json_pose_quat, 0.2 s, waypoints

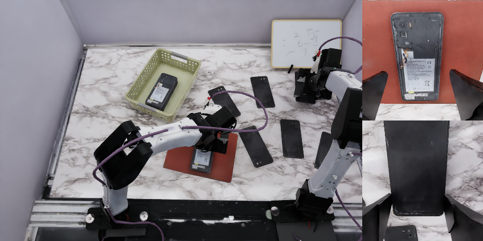R 433 -419 53, 49 -12 -86, -23 -97 1, 75. L 235 -1 52, 43 -11 -90, -24 -97 0, 92. Camera -155 76 940, 49 0 -87, -3 -100 -2
{"right": {"position": [0.433, -0.419, 0.053], "rotation": [0.033, 0.959, -0.111, 0.260], "gripper": 0.075}, "left": {"position": [0.235, -0.001, 0.052], "rotation": [0.029, 0.967, -0.116, 0.225], "gripper": 0.092}}

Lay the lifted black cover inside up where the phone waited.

{"right": {"position": [0.431, -0.418, 0.051], "rotation": [0.031, 0.960, -0.111, 0.255], "gripper": 0.061}, "left": {"rotation": [0.028, 0.967, -0.116, 0.225]}}
